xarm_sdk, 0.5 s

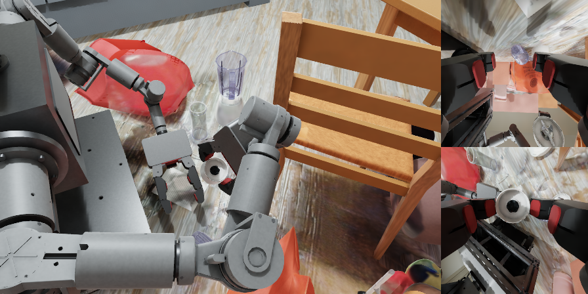R 432 -85 331, -14 51 -85, 23 -82 -53, 59. L 327 -27 102, -4 -89 -45, 100 -7 4, 106. Camera 190 -667 1179, 27 60 -76, 91 -41 0
right.set_servo_cartesian([431.7, -84.7, 330.5, -148.1, -0.3, 15.8])
right.set_gripper_position(472)
left.set_servo_cartesian([326.5, -26.6, 101.8, 174.8, 63.4, 81.3])
left.set_gripper_position(850)

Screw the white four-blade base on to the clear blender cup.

right.set_servo_cartesian([427.0, -95.7, 354.0, -151.3, 3.8, 9.9])
right.set_gripper_position(384)
left.set_servo_cartesian([324.7, -24.9, 99.7, 175.3, 63.6, 81.8])
left.set_gripper_position(848)
